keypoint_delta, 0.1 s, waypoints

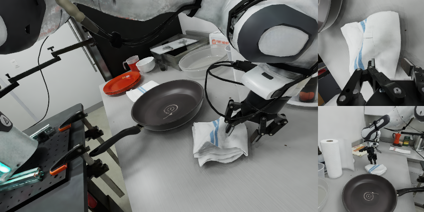R 96 390 362, -48 87 12, 84 49 -24, 59. Camera 429, -18 52 84, 94 34 0

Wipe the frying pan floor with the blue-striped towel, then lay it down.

R502509500535522491472483510
